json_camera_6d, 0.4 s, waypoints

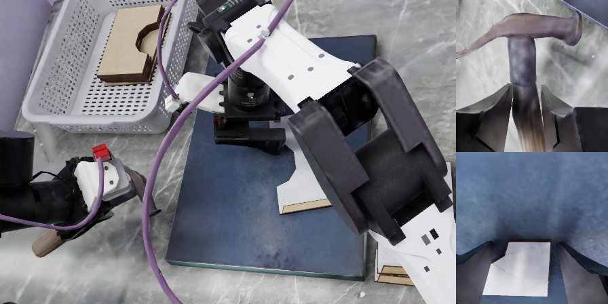R 65 -36 799, 0 51 86, -3 -86 51, 71. L -188 78 771, 64 -5 77, 41 87 -28, 30. Camera 717, -30 -45 -84
{"right": {"position": [0.065, -0.036, 0.799], "rotation": [-0.999, 0.026, -0.020, -0.033, -0.861, 0.508], "gripper": 0.071}, "left": {"position": [-0.188, 0.078, 0.771], "rotation": [0.656, -0.491, -0.573, 0.405, 0.870, -0.281], "gripper": 0.030}}

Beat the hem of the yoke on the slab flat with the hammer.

{"right": {"position": [0.066, -0.040, 0.799], "rotation": [-1.000, 0.021, -0.007, -0.022, -0.871, 0.490], "gripper": 0.072}, "left": {"position": [-0.229, 0.087, 0.797], "rotation": [0.614, -0.573, -0.543, 0.294, 0.804, -0.517], "gripper": 0.000}}
